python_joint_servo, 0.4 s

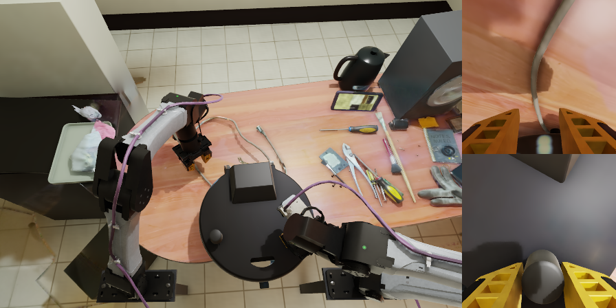R joints 70 59 42 -50 16 31, 122 -111 115, 39 27 -88, 58 -82 1, 33. L joints -20 124 99 -74 10 -54, 348 152 49, -20 -11 -97, 57 -82 -2, 35. Camera -26 36 830, 46 1 -89, -1 -100 -2
right.servo_j([1.218, 1.032, 0.739, -0.864, 0.279, 0.537])
right.gripper.move(0.033)
left.servo_j([-0.350, 2.172, 1.735, -1.284, 0.175, -0.947])
left.gripper.move(0.035)

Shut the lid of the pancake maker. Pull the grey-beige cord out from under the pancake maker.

right.servo_j([1.217, 1.029, 0.730, -0.857, 0.272, 0.537])
right.gripper.move(0.018)
left.servo_j([-0.369, 2.122, 1.721, -1.318, 0.219, -0.985])
